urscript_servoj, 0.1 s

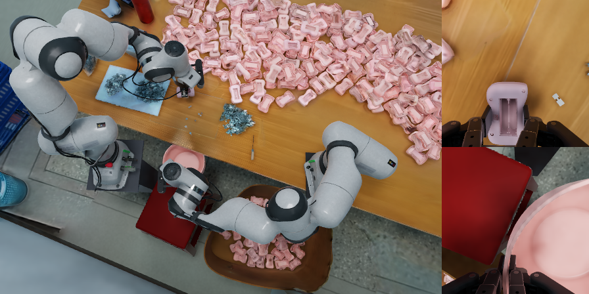R joints -33 -76 123 -94 77 122 -33, -95 160 -106, 0 0 -100, 100 6 0, 9. L joints 15 17 -53 -147 33 153 13, 319 173 29, 0 0 -100, -98 -18 0, 42. Camera -248 -21 1293, 24 1 -97, 5 -100 0
servoj([-0.5694, -1.3325, 2.1416, -1.6493, 1.3372, 2.1332, -0.5701]) # right
rq_move(231) # right
servoj([0.2621, 0.2974, -0.9300, -2.5696, 0.5750, 2.6781, 0.2186]) # left
rq_move(135) # left

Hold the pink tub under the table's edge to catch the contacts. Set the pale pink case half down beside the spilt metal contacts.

servoj([-0.5759, -1.3344, 2.1420, -1.6413, 1.3360, 2.1302, -0.5692]) # right
rq_move(255) # right
servoj([0.2640, 0.2907, -0.9324, -2.5747, 0.5721, 2.6772, 0.2195]) # left
rq_move(249) # left
